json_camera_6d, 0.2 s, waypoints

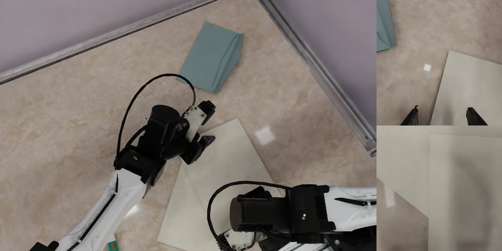R 148 222 706, -17 36 92, -46 -85 24, 82. L 40 19 779, 66 -21 72, 63 67 -39, 49. Camera 766, 1 -36 -93
{"right": {"position": [0.148, 0.222, 0.706], "rotation": [-0.870, 0.380, -0.313, -0.461, -0.854, 0.243], "gripper": 0.082}, "left": {"position": [0.040, 0.019, 0.779], "rotation": [0.401, -0.712, -0.577, 0.633, 0.670, -0.388], "gripper": 0.049}}

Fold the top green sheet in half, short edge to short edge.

{"right": {"position": [0.148, 0.226, 0.717], "rotation": [-0.875, 0.370, -0.312, -0.449, -0.862, 0.236], "gripper": 0.081}, "left": {"position": [0.040, 0.027, 0.794], "rotation": [0.407, -0.712, -0.572, 0.625, 0.674, -0.394], "gripper": 0.048}}
